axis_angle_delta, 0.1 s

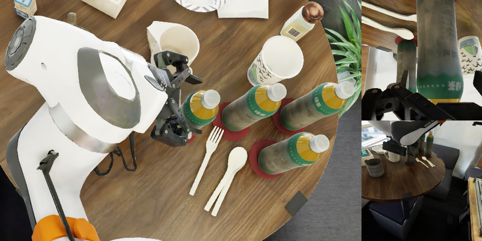R 631 -11 144, -6 -79 -61, 100 -8 1, 89. Camera 446 202 848, 22 -24 -95, -6 -97 24

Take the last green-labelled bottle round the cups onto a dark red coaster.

position: 0.3 4.4 3.9; rotation: 0.26 0.91 -0.31 0.8; gripper: 8.9
